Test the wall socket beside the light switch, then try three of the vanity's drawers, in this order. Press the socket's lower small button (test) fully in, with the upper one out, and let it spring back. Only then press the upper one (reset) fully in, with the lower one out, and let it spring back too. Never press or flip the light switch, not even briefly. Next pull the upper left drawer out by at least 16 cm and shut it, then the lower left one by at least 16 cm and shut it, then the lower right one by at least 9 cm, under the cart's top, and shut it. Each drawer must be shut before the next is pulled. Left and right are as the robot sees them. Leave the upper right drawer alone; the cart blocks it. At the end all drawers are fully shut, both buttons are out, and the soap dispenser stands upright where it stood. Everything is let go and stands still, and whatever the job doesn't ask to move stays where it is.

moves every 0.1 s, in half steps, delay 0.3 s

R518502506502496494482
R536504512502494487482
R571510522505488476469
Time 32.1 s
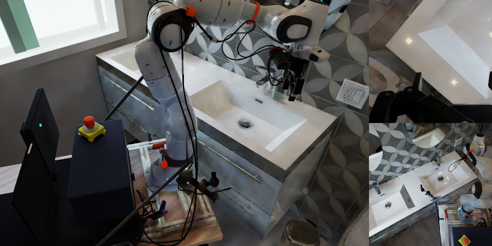C537 R602641479496600496504504600088e488563457

R595516530506482468478
R614522537507478463469
R625526542508476459479
R631526544509474457469
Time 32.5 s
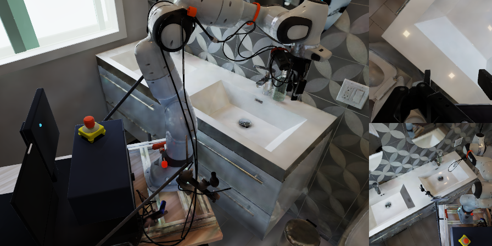C537 R610642481505600499501501600057e490563458

R635526546509474457478
R636528548510474455465
R638528549510474455471
R639530550510474455481
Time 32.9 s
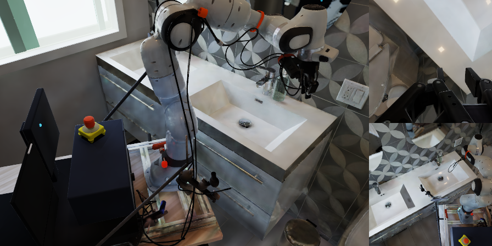C537 R629645488527596504490499599029e497563459

R641532551509474457490
R643534552508476459500
R646534555508478462500
R642534557506480465500
